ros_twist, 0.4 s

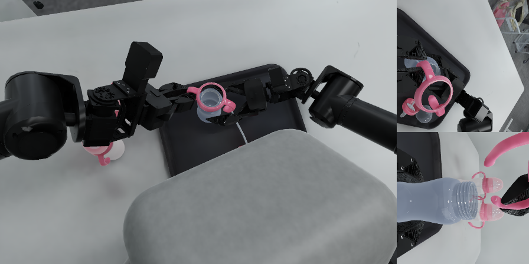R 344 -31 61, 0 96 -27, 100 0 -1, 58. L 350 9 199, 30 -64 -71, -77 -60 21, 10. Camera 148 25 826, 17 -3 -98, -17 -99 0

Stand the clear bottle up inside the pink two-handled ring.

right_twist: {linear: {x: 0.000, y: 0.001, z: 0.000}, angular: {x: 0.00, y: 0.00, z: 0.00}}
right_gripper: {position: 0.018}
left_twist: {linear: {x: 0.018, y: 0.000, z: -0.001}, angular: {x: 0.00, y: 0.00, z: 0.00}}
left_gripper: {position: 0.000}
